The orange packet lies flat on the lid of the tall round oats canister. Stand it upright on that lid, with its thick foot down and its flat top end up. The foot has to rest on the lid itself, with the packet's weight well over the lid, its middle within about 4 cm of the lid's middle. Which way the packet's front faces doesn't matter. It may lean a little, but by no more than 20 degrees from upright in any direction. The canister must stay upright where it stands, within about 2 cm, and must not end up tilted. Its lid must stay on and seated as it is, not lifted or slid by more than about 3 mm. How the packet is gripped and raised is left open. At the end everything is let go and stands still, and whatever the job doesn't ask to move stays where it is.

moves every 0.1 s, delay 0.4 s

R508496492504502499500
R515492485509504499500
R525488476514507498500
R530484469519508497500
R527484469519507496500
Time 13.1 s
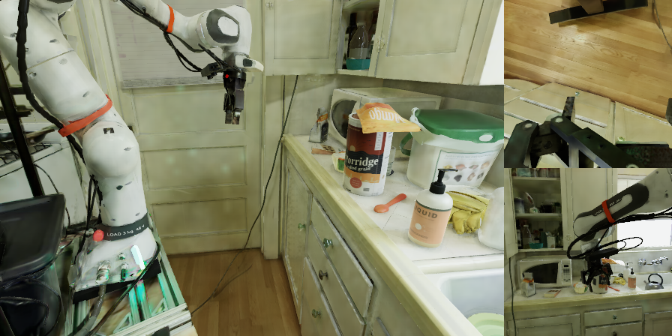C522 R480550463492597479466517592088e399463397

R526484468519507495500
R525484470520507495500
R523486473518506495500
R525486472519507495500
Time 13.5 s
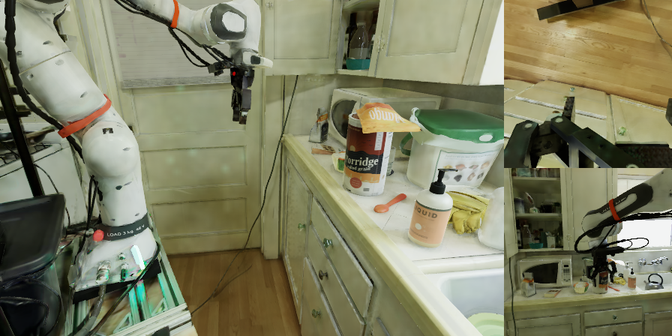C522 R488547457491599490473507596088e398463395

R527487471519507495500
R525488474518507496500
R527488472519507496500
R529487472519507495500
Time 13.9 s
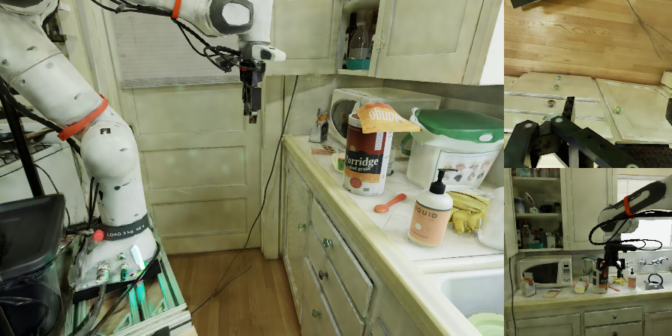C522 R496543448494600508481491598088e393465390

R527488474517507495500
R528487472518507495500
R529486472519508495500
R528487474517507495500
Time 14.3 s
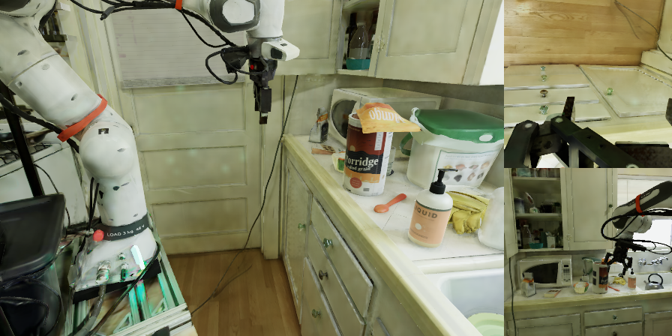C522 R504540440498597525488475596088e392466387

R531487472518507495500
R534486471518508495500
R533487473516507495500
R536487470516508496500
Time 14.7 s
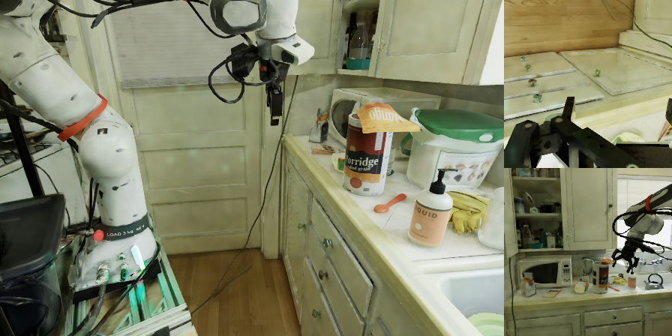C522 R512537432503591541495459591088e392466384

R539487469517508496500
R537489472515507496500
R539490471516507496500
R540489471517507496500
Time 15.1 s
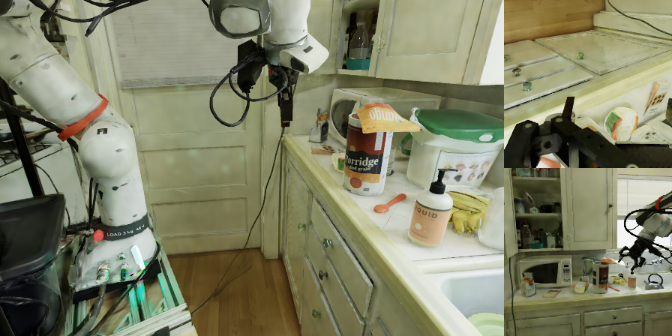C522 R519534423510582556501443582088e394466382

R537490475515506496500
R537490472515506496500
R537489471516506496500
R533489474515505497500
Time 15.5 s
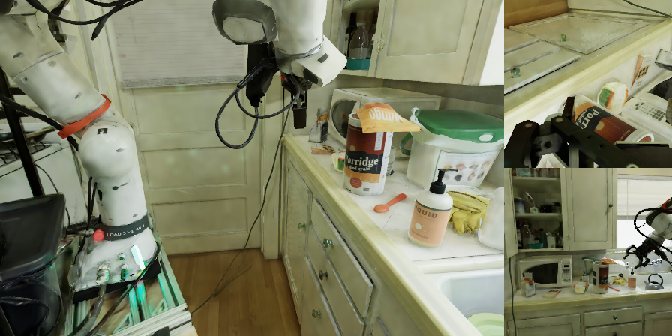C522 R528531414518571568506430571088e399465381

R535490471516505497500
R537490469516505497500
R534491472514505497500
R534493472513505497500
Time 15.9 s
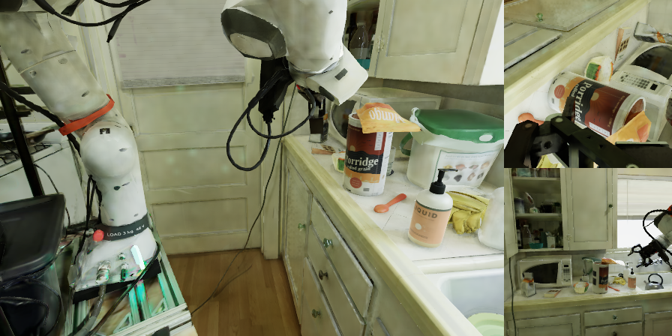C522 R538529406527558577510419557088e406465381

R532494475512504497500
R530494478510503497500
R527497480508503497500
R522498485505502498500
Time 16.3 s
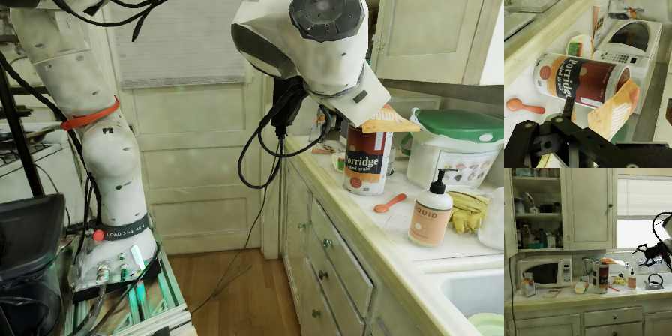C522 R546527397535543584512410541088e416464383

R518498488504501498500
R515497489503500498500
R512496488503500498500
R511496487503501498500
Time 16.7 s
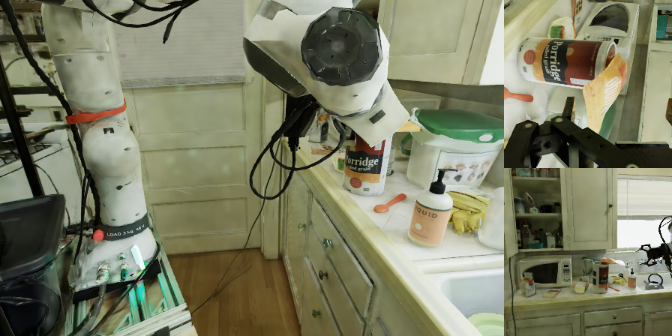C522 R553526391540531586512405529088e427464387

R510496487503501498500
R509496488503501498500
R509496489503500498500
R507496491502500498500
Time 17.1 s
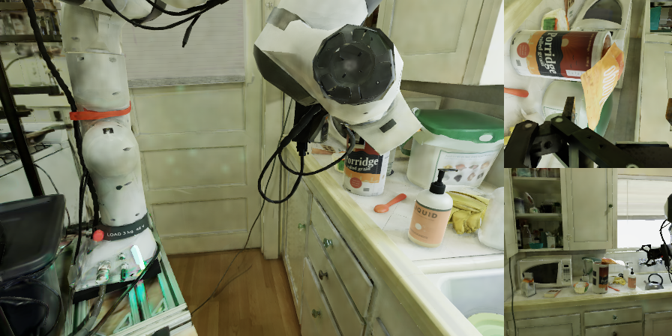C522 R557526389542527587512404524088e434465391

R505497493
R503497495
R502495496
R502494496
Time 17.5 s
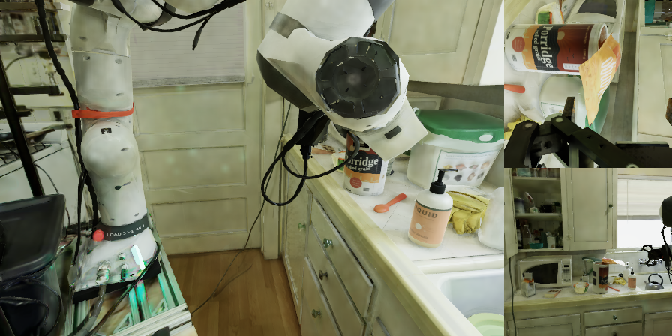C522 R559525387544524587512403521088e438466393

R502494496
R502496496
R501499497
hold
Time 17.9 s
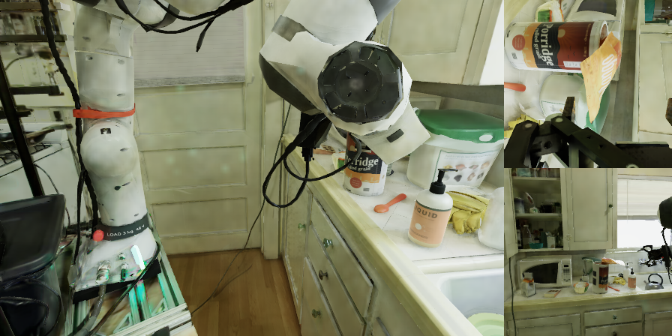C522 R559526386544523587512403520088e440467393

hold
hold
hold
hold
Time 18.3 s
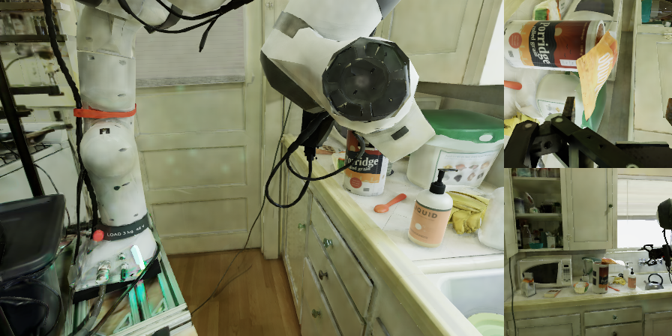C522 R560524385544523587510403520088e441467393

hold
R502506504504503497500
R505513507507505495500
R510523514512509493500
R512532520514511491500
R517535527516513491494
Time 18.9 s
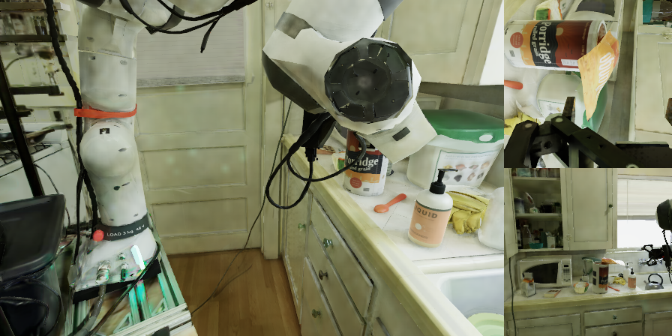C522 R560525385544523587510403520088e442468394

R520535530516513491494
R523530533515513492483
R525524535514512492488
R527516537511509494475
